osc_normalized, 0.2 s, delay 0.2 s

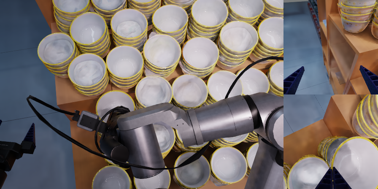R 366 23 274, 44 32 -84, 83 -49 25, 3. L 432 308 236, 91 -28 -30, -29 -96 2, 103. Camera 131 -30 1023, 38 -7 -92, -19 -98 0

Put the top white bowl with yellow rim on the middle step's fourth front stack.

[-0.005, -0.180, 0.231, -0.009, 0.011, 0.011, 1.00, 0.000, 0.000, 0.000, 0.000, 0.000, 0.000, -1.00]
